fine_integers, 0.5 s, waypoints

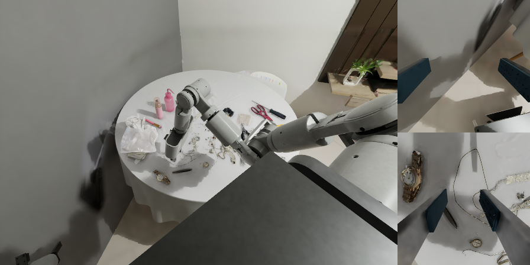R 483 -265 61, 18 8 -98, 49 -87 2, 44. L 502 304 -61, 70 -15 -69, -20 -98 1, 94. Base. Head -38 47. Camera 47 -38 719, 53 -43 -73, -63 -78 0
48281,-26528,6130,-29943,-7967,-3075,4425,50181,30429,-6070,27988,-2778,11894,9400,0,0,0,-6698,8196

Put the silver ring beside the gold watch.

52837,-42193,5375,-28108,-13964,76,4322,50179,30443,-6082,27990,-2775,11892,9400,-3,0,-2,-6697,8189
